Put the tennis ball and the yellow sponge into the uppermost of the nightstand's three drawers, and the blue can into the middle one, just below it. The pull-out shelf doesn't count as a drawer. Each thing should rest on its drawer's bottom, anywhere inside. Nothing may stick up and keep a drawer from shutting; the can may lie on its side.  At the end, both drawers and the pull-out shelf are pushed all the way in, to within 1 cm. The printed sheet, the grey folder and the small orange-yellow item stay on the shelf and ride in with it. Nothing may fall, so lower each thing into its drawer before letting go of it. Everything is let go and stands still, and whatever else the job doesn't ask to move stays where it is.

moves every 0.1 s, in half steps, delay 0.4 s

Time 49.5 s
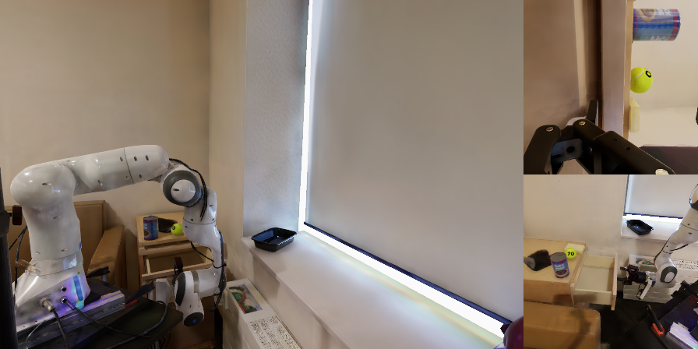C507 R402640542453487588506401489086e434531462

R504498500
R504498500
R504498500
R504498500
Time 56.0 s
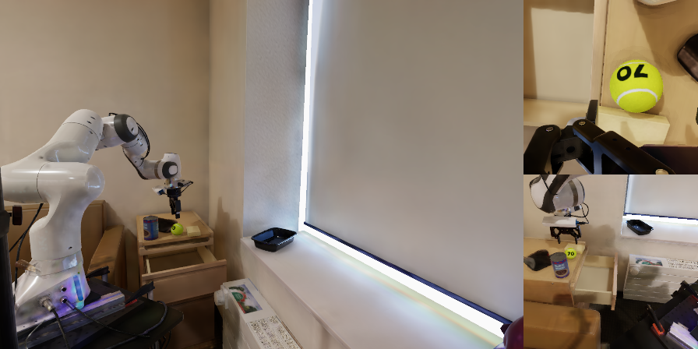C507 R384606610503600501449500586086e358492501

hold
R501518503
R502532504
R505564507
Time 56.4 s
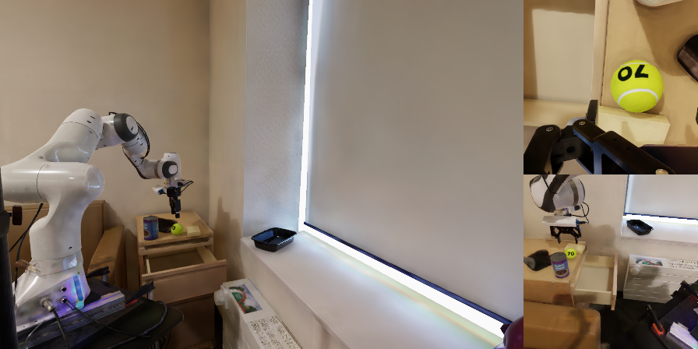C507 R383606610503600501449500586086e358492501

R509592512
R511608518
R511612520
R509592526
R506570531
R505544532504500505500
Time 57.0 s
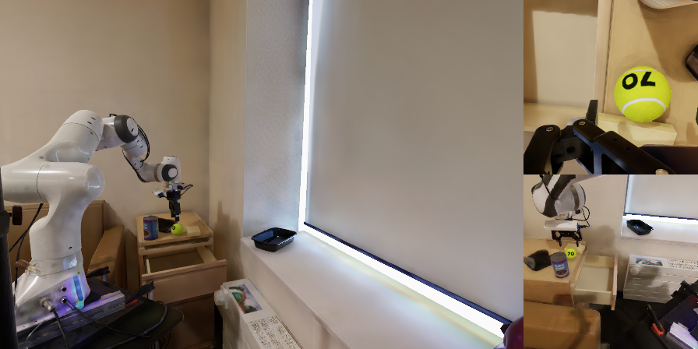C507 R383612608503600500448501586086e358494502

R502526533504500505500
R501516531506500506500
R500512528504500505500
R500514525504500505460
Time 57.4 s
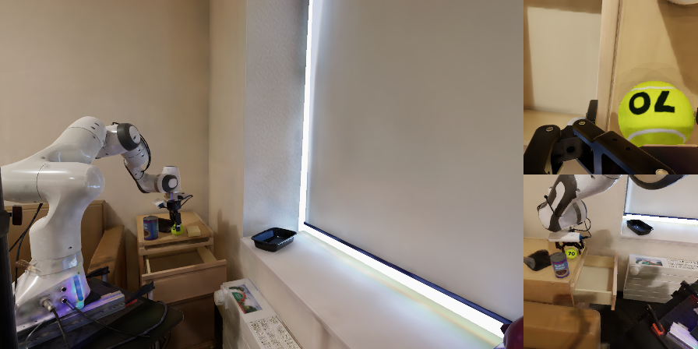C507 R385624607505600499448503585086e358501505

R498516524504500505460
R499514522504500505460
R501510519503500502460
R500504516502500501460
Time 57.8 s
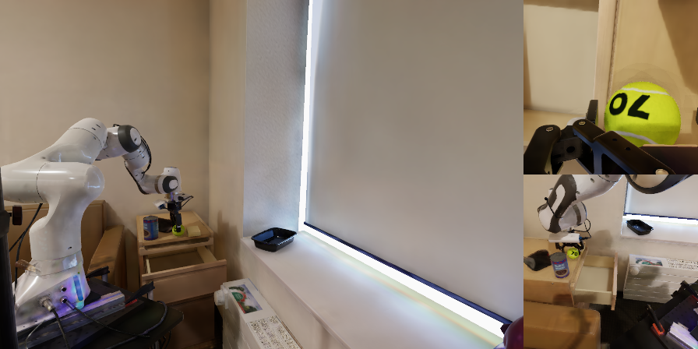C507 R385625608505600500448503585085e358502505

R499504506500498500460
R499504502500498500460
R498504496
R498504495
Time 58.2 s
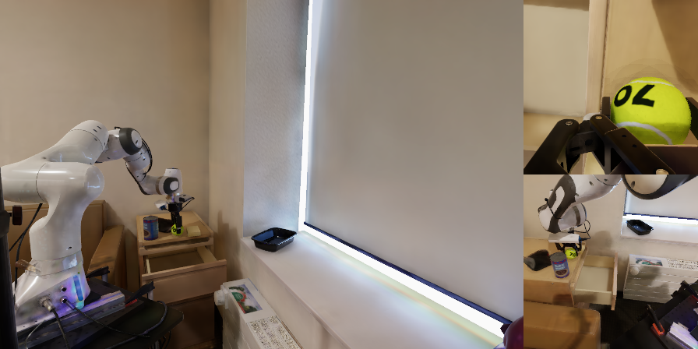C507 R385626610503600502448500586066e359505506

R499504493
R499504493
R499504493
R499504493
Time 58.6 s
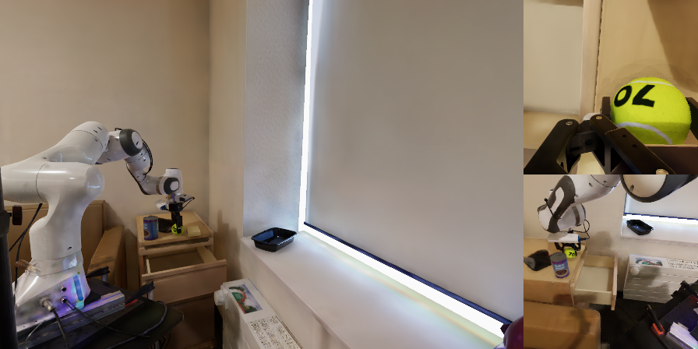C507 R385626612503600502448499585065e359506506

R499502493
R499502493
R499486493498508503490
R499470493497514505490
R500434484495534513490
R500398475495552518490
R512396433495568525490
R521406390498578529490
R526448340496586532490
R525484310495590534490
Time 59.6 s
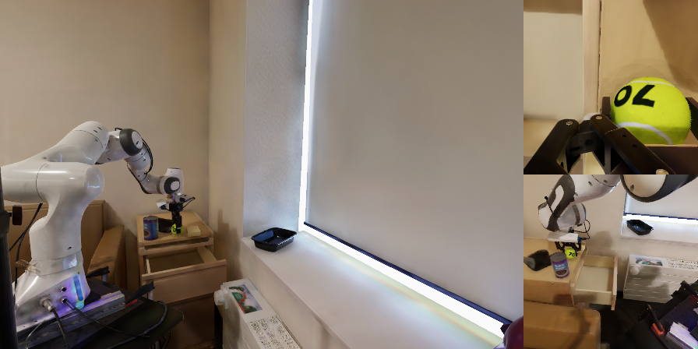C507 R385625611499600501455499589065e360504506

R512536316495594534490e542394439
R496574332495594534490e550434457
R482606370496590532490
R477624399495586529490
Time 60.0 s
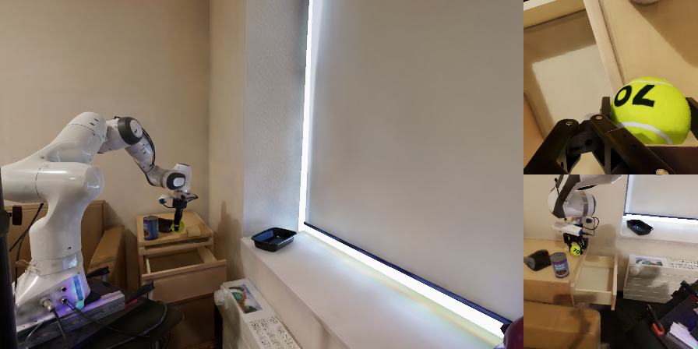C507 R388619599485599501490497599065e363494502

R482622435494570522490
R489622462496556516490
R497618485500536509490
R503616502502524504490
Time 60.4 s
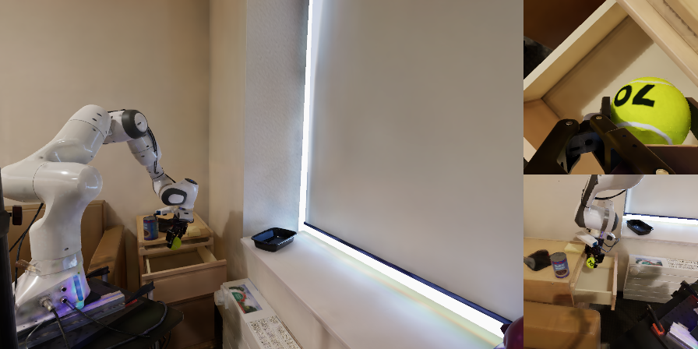C507 R389635576468594509535503594065e370489499

R509606517504512500490
R513598526505506498490
R514576531506504497490
R515556534506502497490
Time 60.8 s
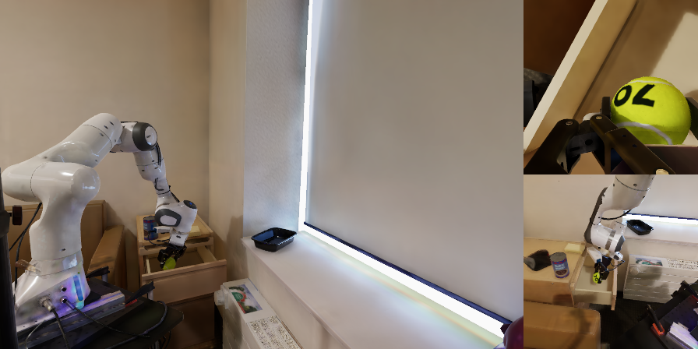C507 R386656565462591514559512580065e376499502

R515534534506502497490
R515518534506502497490
R515506529506502494490
R514508524505502496490
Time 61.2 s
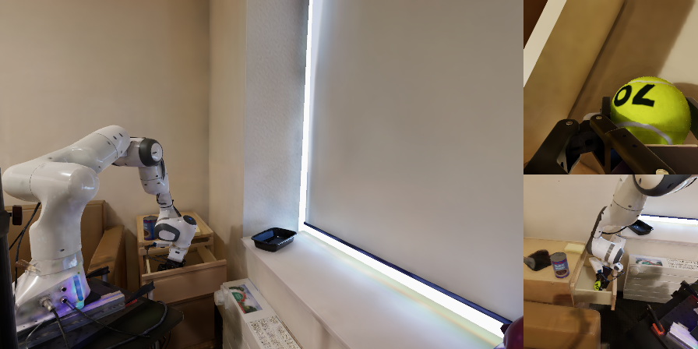C507 R385672564461591515561513578065e379511505

R512508519503502495490
R512506519503500495490
R513506517503500495490
R513506517503500495490
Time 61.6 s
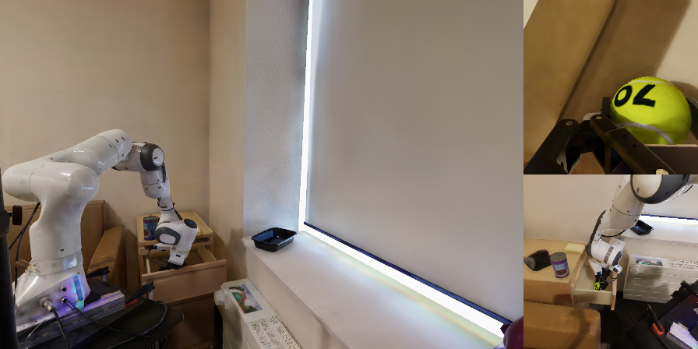C507 R385674565461591516561513578065e380515506

R513506517503500495490
R513506517503500495490
R513506517503500495490
R513506517503500495490
R513506517503500495490
R513506517503500495490
R513506517503500495490
R513506517503500495514
R513506517503500495514
R513506517503500495514
R513504517503500495510
R509498517
R506490513
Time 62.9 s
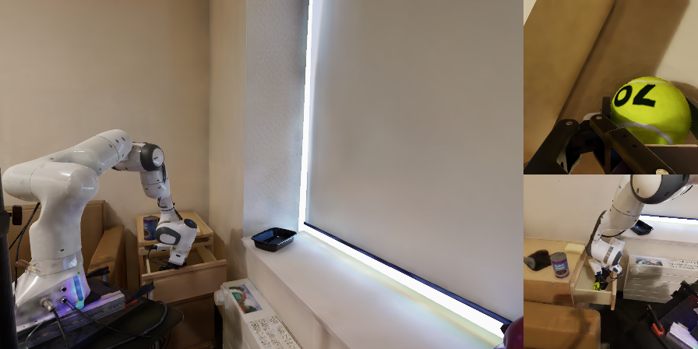C507 R385675566461591516561512578068e380516506

R502488508
R501490503
R499492497
R498492495
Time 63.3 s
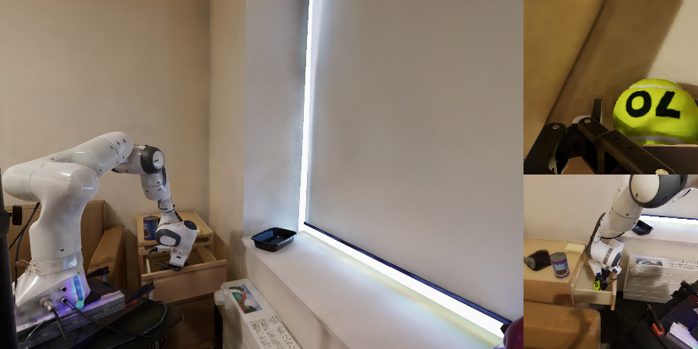C507 R387677567463591517562510578080e380518506

R498492495
R498492495
R498472495
R498452495
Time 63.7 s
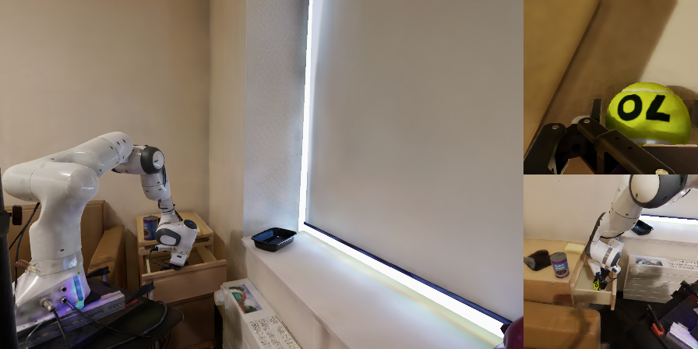C507 R387676568463591518562510578080e380517506

R498400496
R498356496
R509318505497510501506
R519298511497516501506
R538300526499526502500
R551312536500534500500
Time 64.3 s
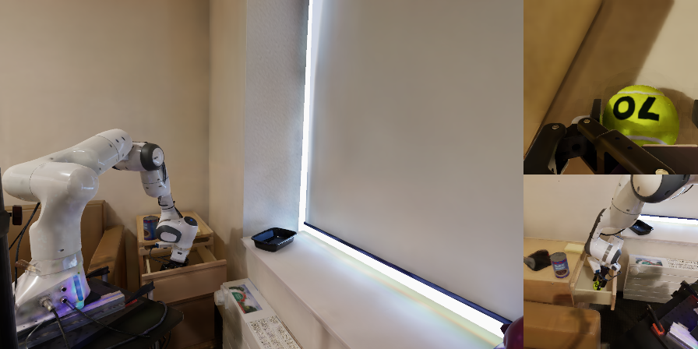C507 R388671570464591519561508579080e380512505

R560328552500540500500
R562344565500544500500
R548368594502548501500
R536390624502548501500
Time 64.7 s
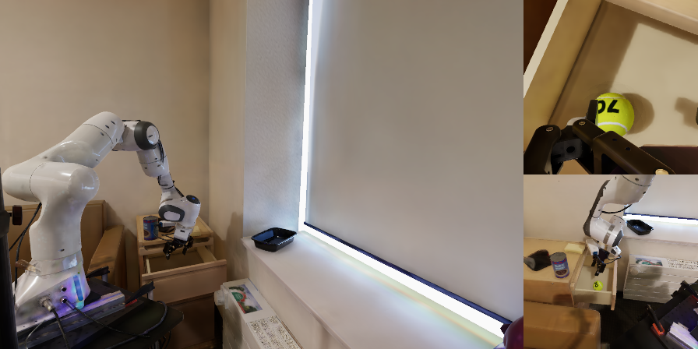C507 R394644577467591524568505573086e378494500

R514426641503544499500
R502458651503540499500
R494488623501530498500
R498512600499524497500
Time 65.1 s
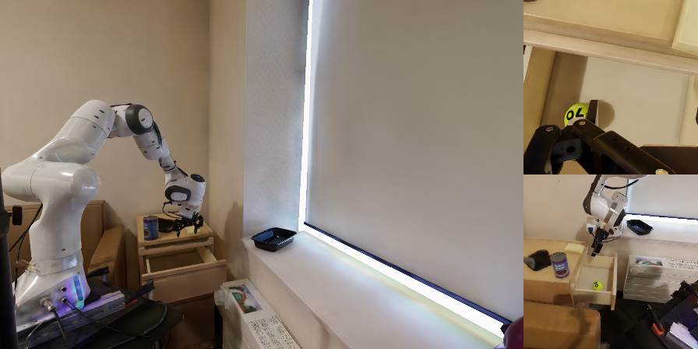C507 R405620589475591534582501557086e375483494

R505524565499514497500
R508524543499510497500
R508518527499506497500
R504512521
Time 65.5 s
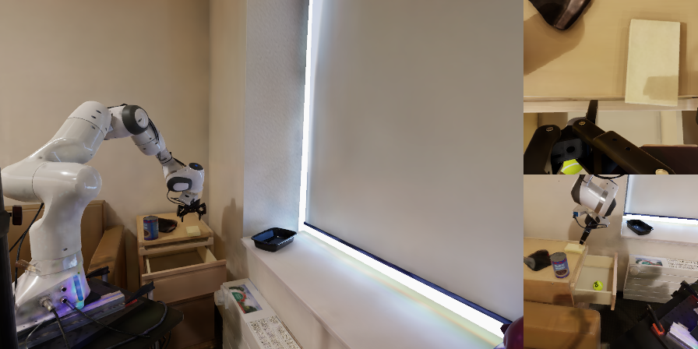C507 R406609607481589541591501541086e371484496

R501508519
R498508520
R497508517
R496508511
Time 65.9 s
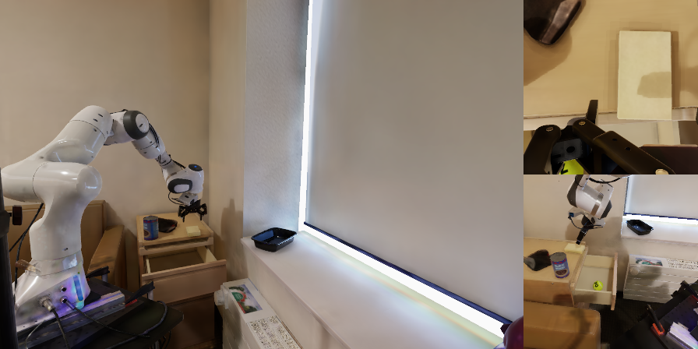C507 R406611611483590541593500538086e370489499

R497506505
hold
hold
R502496497
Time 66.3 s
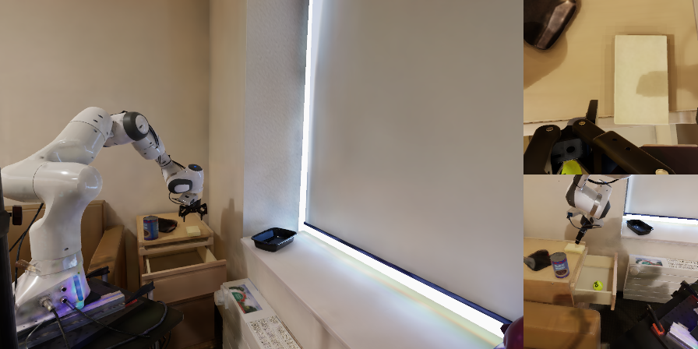C507 R406611613484590541593499536086e370490500

R501496498
R498496496
R497498498
R497498498
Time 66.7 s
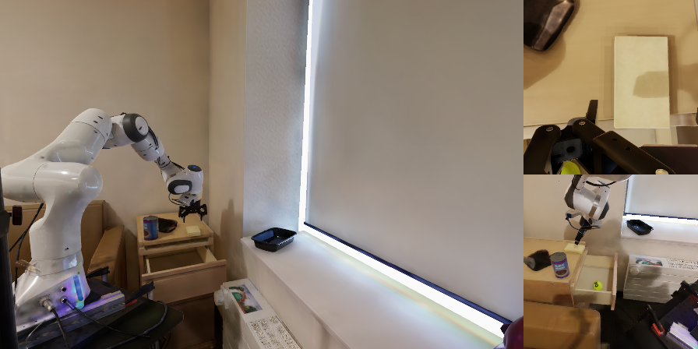C507 R406612614485590541593499536086e369491500

R497498498
R497498498
R497498498
R497508505
R498520512
R497548530
R497574546
R496588551
R496590551
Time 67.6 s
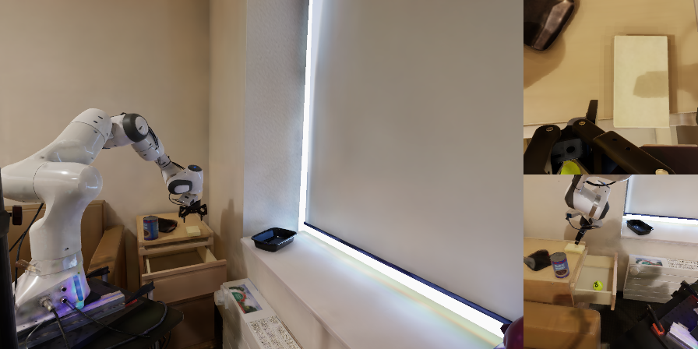C507 R406612614485590541593499536086e369492501

R499576546
R502556540
R505534532
R506516526
